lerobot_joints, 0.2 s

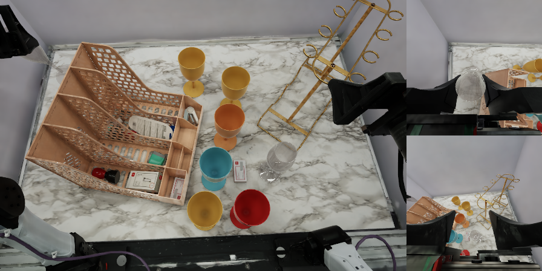R joints 11 46 81 -39 7 10, 241 -271 455, 99 8 -8, 6 -98 -18, 87. L joints 18 107 114 -40 21 6, 502 415 311, 85 -8 -52, -4 -99 10, 56. Camera 17 -9 797, 40 -1 -92, -5 -100 -1
{"right_j1.pos": 10.8, "right_j2.pos": 45.7, "right_j3.pos": 81.2, "right_j4.pos": -39.2, "right_j5.pos": 6.5, "right_j6.pos": 10.3, "right_grip.pos": 100, "left_j1.pos": 18.3, "left_j2.pos": 106.9, "left_j3.pos": 114.4, "left_j4.pos": -40.4, "left_j5.pos": 21.0, "left_j6.pos": 5.6, "left_grip.pos": 64}

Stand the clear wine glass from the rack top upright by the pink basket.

{"right_j1.pos": 10.7, "right_j2.pos": 46.2, "right_j3.pos": 81.8, "right_j4.pos": -38.1, "right_j5.pos": 5.7, "right_j6.pos": 9.3, "right_grip.pos": 100, "left_j1.pos": 20.0, "left_j2.pos": 106.4, "left_j3.pos": 110.0, "left_j4.pos": -47.6, "left_j5.pos": 21.1, "left_j6.pos": 16.0, "left_grip.pos": 17}
